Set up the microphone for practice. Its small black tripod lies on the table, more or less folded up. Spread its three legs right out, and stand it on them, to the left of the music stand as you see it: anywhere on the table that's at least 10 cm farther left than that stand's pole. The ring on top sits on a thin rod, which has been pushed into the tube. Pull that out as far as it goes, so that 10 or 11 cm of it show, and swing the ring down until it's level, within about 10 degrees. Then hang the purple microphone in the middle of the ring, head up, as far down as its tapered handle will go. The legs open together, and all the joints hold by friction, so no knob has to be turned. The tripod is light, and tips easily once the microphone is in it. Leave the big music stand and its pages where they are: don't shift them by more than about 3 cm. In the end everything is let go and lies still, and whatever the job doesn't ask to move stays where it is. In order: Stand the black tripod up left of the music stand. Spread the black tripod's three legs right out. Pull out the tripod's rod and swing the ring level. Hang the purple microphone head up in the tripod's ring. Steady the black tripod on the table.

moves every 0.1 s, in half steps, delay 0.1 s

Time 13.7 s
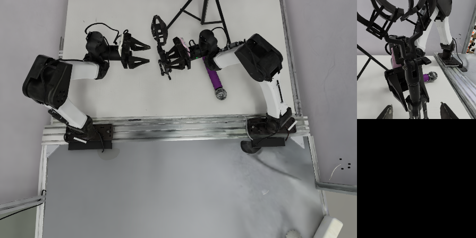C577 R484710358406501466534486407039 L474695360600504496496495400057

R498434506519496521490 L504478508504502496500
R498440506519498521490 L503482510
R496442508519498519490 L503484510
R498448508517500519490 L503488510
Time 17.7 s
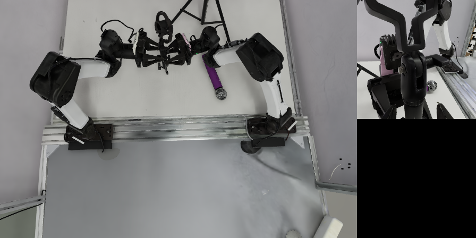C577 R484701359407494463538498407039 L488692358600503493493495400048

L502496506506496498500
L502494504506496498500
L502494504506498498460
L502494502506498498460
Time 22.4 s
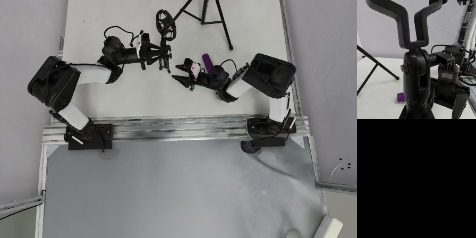C577 R495717352408511537463495407043 L490693361599504513513495401018

R505546512497556490500 L492490498506488498490
R507550516495550490500 L492486496506492496490
R507546518495538490500 L492486494506496496490
R503542514494532492494 L492490492506498498490
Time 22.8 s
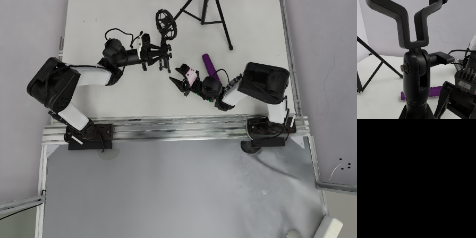C577 R494719351419513557443498418043 L490694362598505518519495402018

R502542508494530492494 L493490490506500498490
R496546502494528492500 L495488490506500498490
R496544500494522492500 L496490494506500498490
R500542500494520492500 L498494496
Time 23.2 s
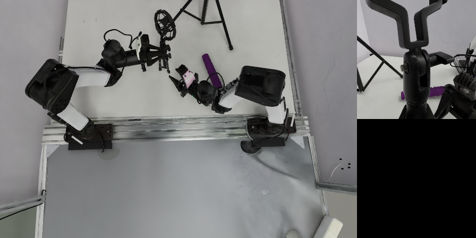C577 R494721352427515566433499426037 L489693361598504519519495402018

R502540502494520492500
R500538500494514494500
R498538498496510494500
R500538500496506494500
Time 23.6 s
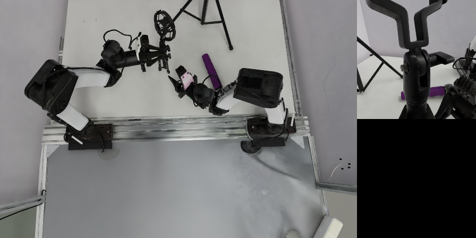C577 R494722352432516571428499431037 L489693361598504519519496402018

R500534500496504496500
R498530498496502496500
R496530496
R496526496
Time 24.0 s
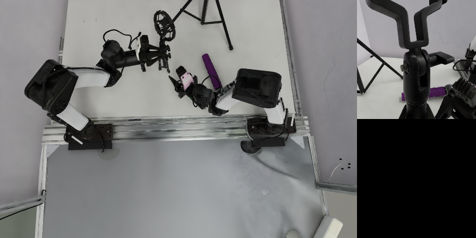C577 R494724353434517573426500433037 L489692361598504519519498402018

R498516496
R498504498
hold
hold
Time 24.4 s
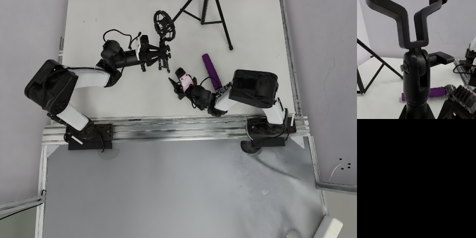C577 R494726352434519573426500433037 L489692361598504519519498402018

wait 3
R496500506
R489500511
R481502523
R474506535
R476510533
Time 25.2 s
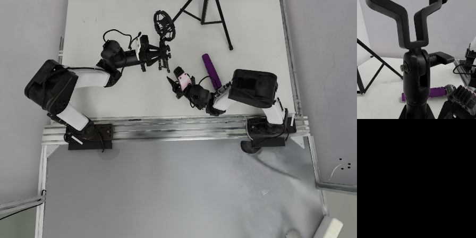C577 R491725353434518573426499433037 L489692361598504519519498402018

R482512533
R493512524
R497512516
R501512510
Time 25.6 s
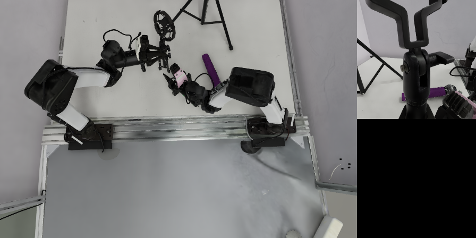C577 R488725356434518573426499433037 L489692361598504519519498402018

R501510510
R501508510500498498495
R501506510500498498495
R501506510500498498495
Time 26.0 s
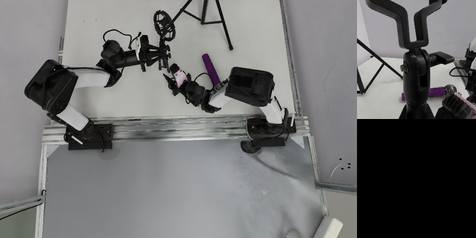C577 R488726356434519572426499433035 L489692361598504519519498402018

R502500506502498500495
R500498500502498500495
R498498498502500500495
R500496498502500500495
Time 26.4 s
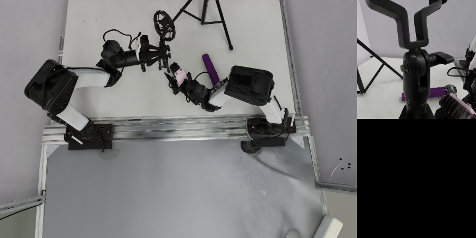C577 R488727358433519572427500432028 L489692361598504519519498402018

R500496498502500502495
R500496498500500502495
R500496498500500502495
R500498498500500502495
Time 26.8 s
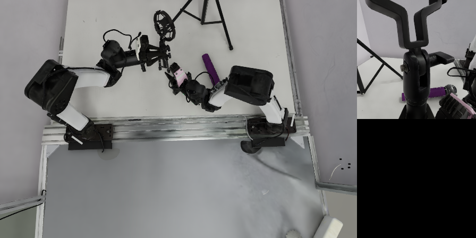C577 R488727358433519572427500432022 L489692361598504519519498402018

R500498498500500500495
R500498498500500500495
R500500498500500500495
R502500500500500500495
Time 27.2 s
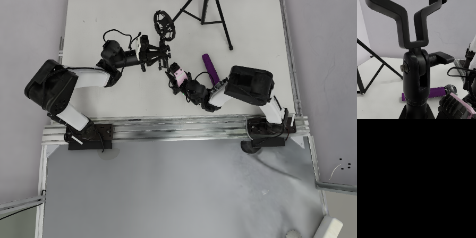C577 R488727358433519572427500432015 L489692361598504519519498402018

R502500500500502500495
R502500500500502500495
R500500500500500500495
R502500502500500500495
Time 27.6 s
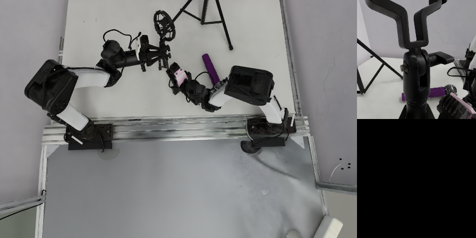C577 R488727358433519572426500432009 L489692361598504519519498402018

R502500502500502500495
R500500498500500500495
R511500487494500496508
R523500479489500489500
R542498458479502481500
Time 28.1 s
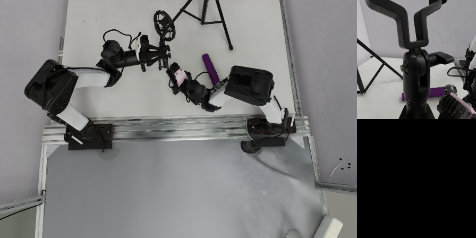C577 R488727358433519572427500432008 L489692360598504519519498402018

R559498441469502472500
R551498449473502474500 L496502506
R549498451473502476500 L491502510
R545500454475502479500 L491506514
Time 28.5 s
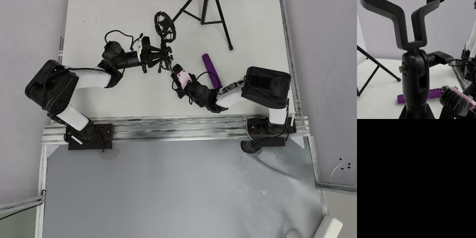C577 R494726352436534569427501432008 L491691358599503516516497401018

R547500453473502478500 L491506514
R538502460479502483500 L491506514
R534502464485502489500 L493506514
R532504468488502491500 L495506512
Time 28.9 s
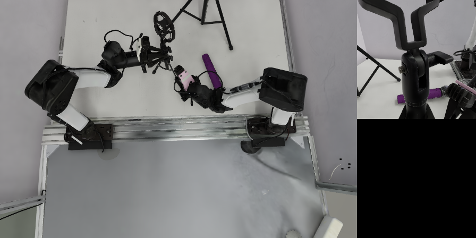C577 R498725347440545566427501432008 L490691359599503516516497401018

R532504470490502493500 L497504510
R534502470490502493500 L497502510
R532502472492502494500 L497502510
R530502474494502494500 L498500508
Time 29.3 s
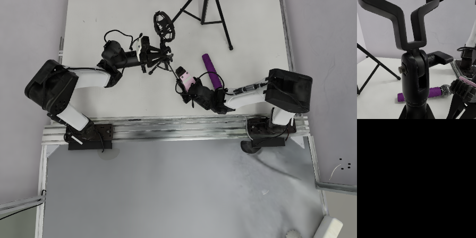C577 R500725344441549564427500432008 L490692359599504516516496401018

R532504474496502496500 L498500508
R529504476 L498498508
R527504477 L498498508
R523504483 L500496506
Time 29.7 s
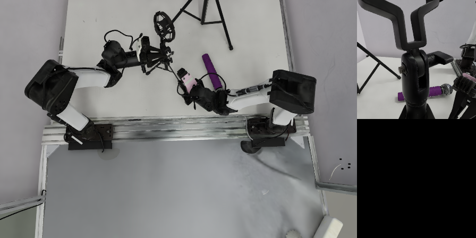C577 R502725342441550563427499432008 L490693359599504516517496401018

R521504485 L500496506
R519506487 L500496506
R519504487 L500496506
R517506487 L500496504
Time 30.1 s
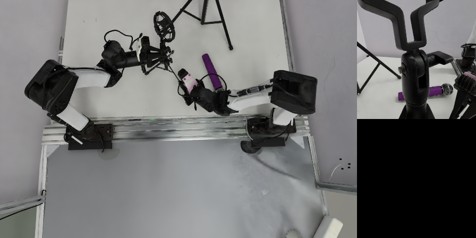C577 R503724342441550564427500432008 L490693359599504516517497401018

R515508491 L500496504
R510510497 L500496504
R508510498 L500496504
R506510498 L500496504
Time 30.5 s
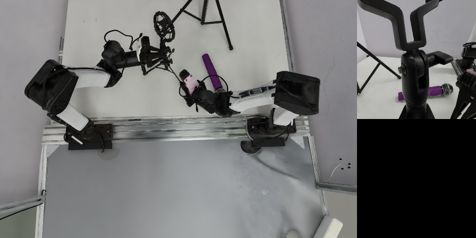C577 R504724341441549564426499433009 L490693359599504517517497401018

R506512498 L500496504
R506510498 L500496504
R504510498 L500496504
R504508498 L500496504
R504508498 L500496504
R504508498 L500496504
R504508498 L500496504
R504508498 L500496504
R504508498 L500496502
R504508498 L500496502
R504508498 L500496502
R504508498 L500496502
R504508498498498496525 L500496502
R502508498498498496525 L500496502
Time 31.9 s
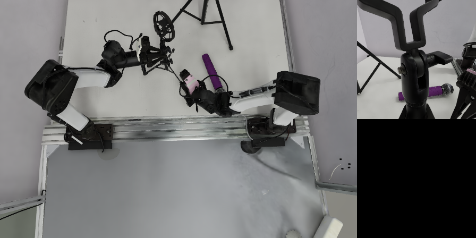C577 R505724341442550564425499433012 L490693360598504518518497402018

R498502498498498498518 L502496496
R478478507501498510500 L518504463494522500490
R473470509503498514500 L525508449492530500490
R473470509503498514500 L523508449492530500490
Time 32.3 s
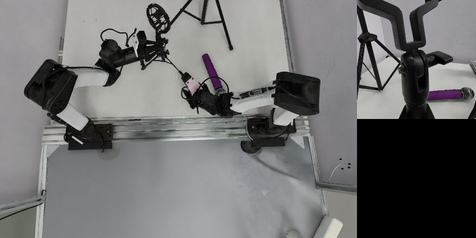C577 R508729339446556563426503433033 L486691367595503531531501405018

R475472509503500512500 L523506453492528500490
R482466507505500514500 L518506461492524500490
R490462503505500512500 L510504470494518500490
R502448502509502517506 L505520482496512502490
